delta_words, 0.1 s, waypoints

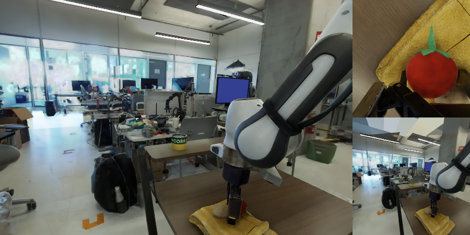R 177 374 457, -2 100 0, -28 0 -96, 72. Camera 395, 1 18 98, 100 -3 0

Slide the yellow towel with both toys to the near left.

R right 3 near 31 cw 1 tipright 1
